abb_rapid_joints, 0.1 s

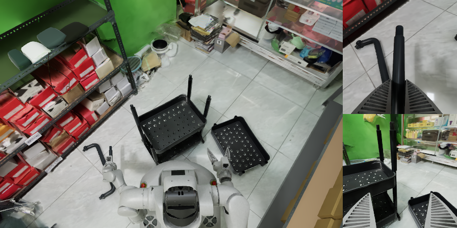R joints -127 3 9 -163 6 -18 5, 338 -267 529, 93 -1 -38, -2 -100 0, 119. L joints 64 -4 -36 -106 43 48 -43, 368 540 203, 47 24 -85, 13 -97 -20, 26. Camera -138 21 1786, 52 1 -85, -3 -100 -3
T_ROB_R: MoveAbsJ [-127.3,2.8,8.7,-162.9,6.2,-17.8,4.8], vmax, fine, tool0;
T_ROB_R: g_MoveTo 118.9;
T_ROB_L: MoveAbsJ [63.7,-4.4,-35.8,-106.1,42.6,47.8,-43.3], vmax, fine, tool0;
T_ROB_L: g_MoveTo 25.5;

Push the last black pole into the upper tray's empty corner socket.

T_ROB_R: g_MoveTo 119.5;
T_ROB_L: MoveAbsJ [73.5,-1.7,-29.7,-116.1,46.7,42.3,-45.5], vmax, fine, tool0;
T_ROB_L: g_MoveTo 0.0;
